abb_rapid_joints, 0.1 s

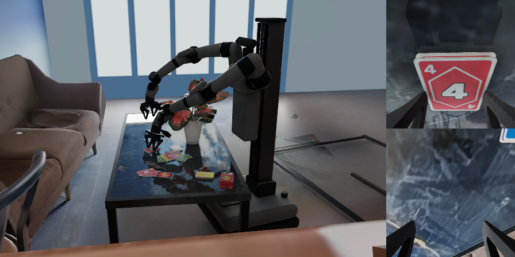R joints -79 44 -108 -44 -5 -36 -39, 430 -436 113, 3 -9 -100, 85 53 -2, 66. L joints -53 -24 -85 -35 -46 0 -61, 494 -155 17, 32 13 -94, -37 93 0, 53. Camera 924 1693 820, -33 -88 -34, -94 35 0
T_ROB_R: MoveAbsJ [-78.8,44.1,-108.5,-44.5,-4.7,-36.2,-39.4], vmax, fine, tool0;
T_ROB_R: g_MoveTo 66.4;
T_ROB_L: MoveAbsJ [-52.8,-24.3,-85.4,-34.7,-46.2,0.3,-60.7], vmax, fine, tool0;
T_ROB_L: g_MoveTo 53.5;

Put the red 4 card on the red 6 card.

T_ROB_R: g_MoveTo 68.0;
T_ROB_L: g_MoveTo 76.1;
